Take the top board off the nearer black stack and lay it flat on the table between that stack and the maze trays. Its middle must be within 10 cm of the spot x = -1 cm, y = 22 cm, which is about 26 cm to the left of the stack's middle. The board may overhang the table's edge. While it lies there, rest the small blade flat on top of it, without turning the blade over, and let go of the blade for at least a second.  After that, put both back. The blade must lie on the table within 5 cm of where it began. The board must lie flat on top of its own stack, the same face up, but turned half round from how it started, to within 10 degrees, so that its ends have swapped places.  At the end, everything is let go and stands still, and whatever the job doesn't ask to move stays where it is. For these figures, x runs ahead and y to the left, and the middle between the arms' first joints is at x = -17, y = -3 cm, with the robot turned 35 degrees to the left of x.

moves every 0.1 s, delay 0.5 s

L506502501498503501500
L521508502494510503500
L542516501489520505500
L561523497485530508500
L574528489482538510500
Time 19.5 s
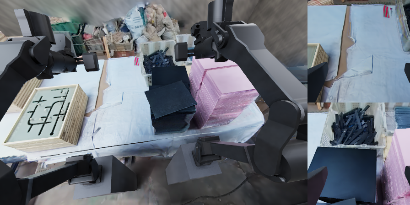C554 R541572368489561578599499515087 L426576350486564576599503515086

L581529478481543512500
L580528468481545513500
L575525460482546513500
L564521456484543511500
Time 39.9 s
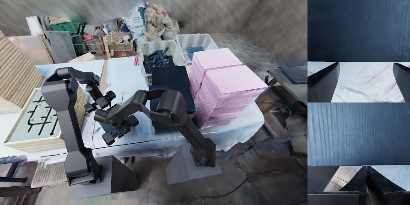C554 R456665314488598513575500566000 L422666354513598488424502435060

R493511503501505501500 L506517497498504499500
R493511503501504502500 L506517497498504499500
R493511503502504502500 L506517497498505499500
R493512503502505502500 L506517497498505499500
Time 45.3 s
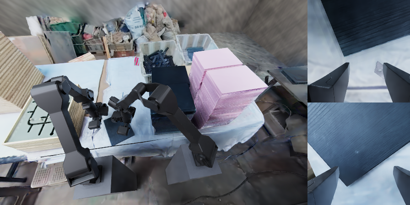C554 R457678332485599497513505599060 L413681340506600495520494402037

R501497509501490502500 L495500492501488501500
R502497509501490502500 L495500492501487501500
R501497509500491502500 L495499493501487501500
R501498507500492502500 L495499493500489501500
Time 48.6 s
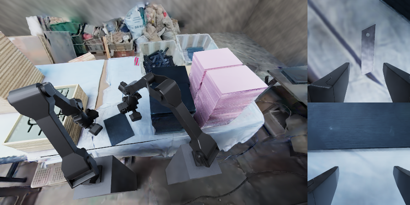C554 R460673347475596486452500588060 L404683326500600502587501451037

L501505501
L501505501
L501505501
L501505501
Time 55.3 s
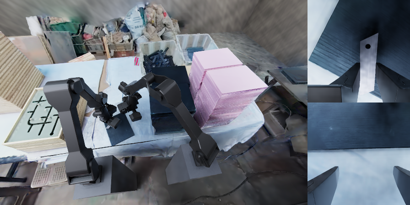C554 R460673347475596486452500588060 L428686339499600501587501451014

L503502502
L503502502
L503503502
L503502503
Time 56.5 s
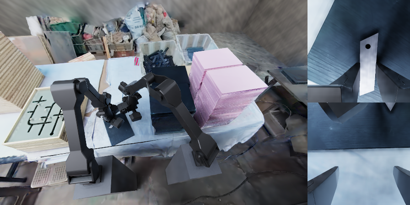C554 R460673347475596486452500588060 L431689340500600501587501450014

hold
L500499500500500501524
L500498500500500501524
L499498500500500500521
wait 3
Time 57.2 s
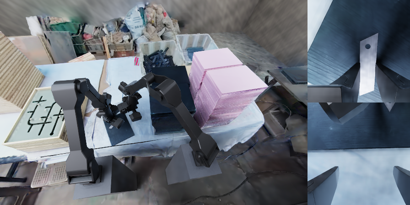C554 R460673347475596486452500588060 L431689340500600501587501451014

hold
hold
hold
hold
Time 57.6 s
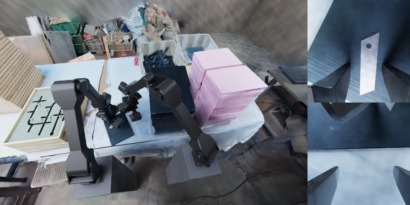C554 R460673347475596486452500588060 L431689341500600502587501451035

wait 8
L501502499
L502504499
L501504499
L500502499
hold
hold
L500501498
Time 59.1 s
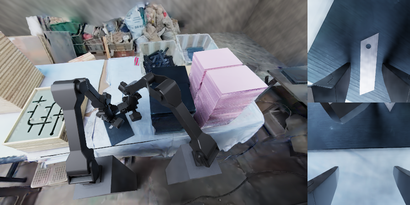C554 R460673347475596486452500588060 L431689341500600502587501451035

L500501499
L500502498
L500502498
L500502499
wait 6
L500501499499500500466
L500501499499500500466
L501502499500500500479
L500501499500500500487
L500501499500500500487
L500501498499500500487
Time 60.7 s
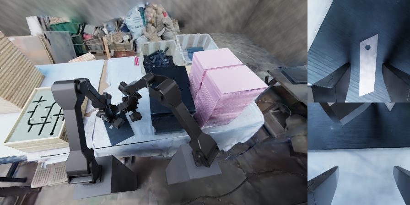C554 R460673347475596486452500588060 L431689341499600502587501451028

L501501498
hold
L500496499
L500491499
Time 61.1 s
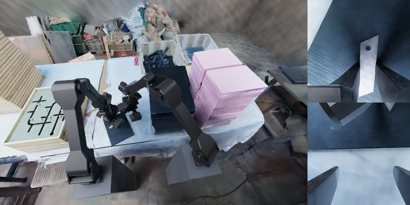C554 R460673347475596486452500588060 L432689341499600502587501451014

L495491496
L490492495
L491495496
L491497496
L489499494
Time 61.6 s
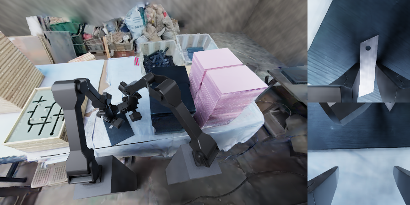C554 R460673347475596486452500588060 L432689341500600502587501451014

L487499493
L487499494
L486499494
L486499494
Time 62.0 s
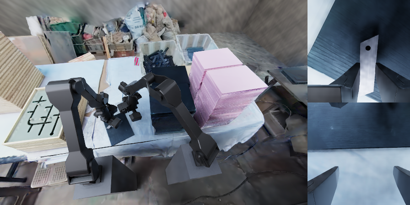C554 R460673347475596486452500588060 L429686339500600501587501451014

L487499494
L487499494
L491499496
L491499496
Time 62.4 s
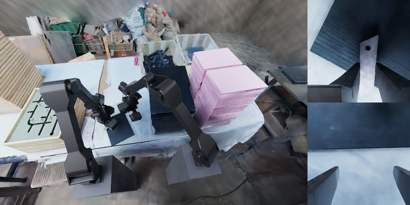C554 R460673347475596486452500588060 L424686336500600501587501451014

L489500495
L487500493
L487499493500500501490
L488499494
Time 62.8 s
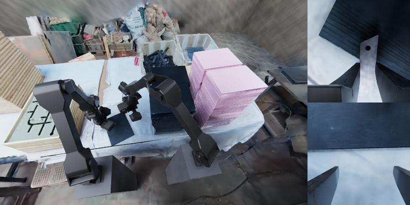C554 R460673347475596486452500588060 L419686334500600501587500451014

L489499494
L490499495
L491499496
L492500497
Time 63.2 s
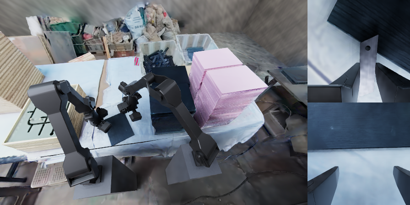C554 R460673347475596486452500588060 L415686332500600501587500451014

L492500497
L494499498
L496501498
L497503498
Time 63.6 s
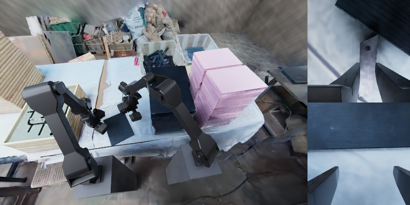C554 R460673347475596486452500588060 L411686329500600501587501451014

L497504498
L497504499
L497503499
L497503499
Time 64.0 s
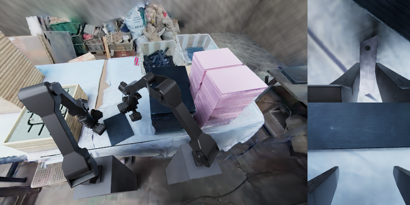C554 R460673347475596486452500588060 L408686328500600502587501451014

L497503499
L497503499
L497503499
L497503499
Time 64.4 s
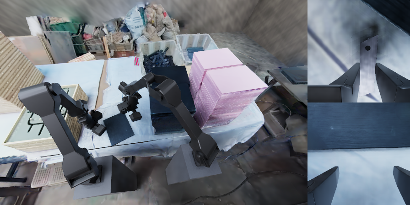C554 R460673347475596486452500588060 L407688328500600501587501451014

L499503500
L499504500
L499504501
L500503500
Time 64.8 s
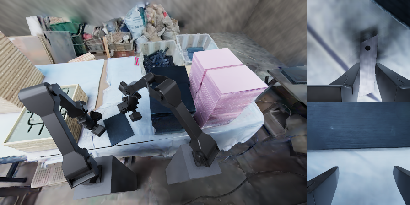C554 R460673347475596486452500588060 L406689327500600501587501451014

hold
hold
hold
hold
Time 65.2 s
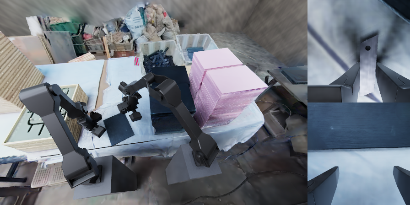C554 R460673347475596486452500588060 L405691327500600501587501451014

hold
L500500500500500500521
L500500500500500500521
L500500500500500500520
L500500500500500500500
L500500500500500500500
L498500501
hold
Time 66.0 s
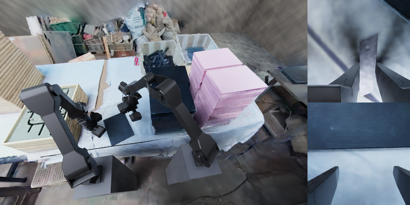C554 R460673347475596486452500588060 L407691326502600500587498451032

L500499500501501500500
L503495498503505501500
L508489495506510501500
L513484491509514502500
L517480489511517502500
